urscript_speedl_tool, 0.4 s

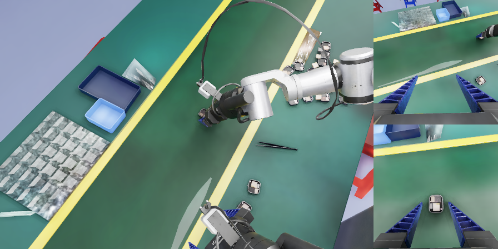R 66 907 581, -49 79 36, 60 0 80, 69. L 45 754 152, -50 71 49, 70 0 71, 103. Camera 925, 0 86 51, 100 0 0

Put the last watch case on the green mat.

speedl(in_tool([-0.008, 0.000, 0.009, 0.00, 0.00, 0.01]), a=5) # right
rq_move(185) # right
speedl(in_tool([0.000, 0.000, 0.000, 0.00, 0.00, 0.00]), a=5) # left
rq_move(1) # left
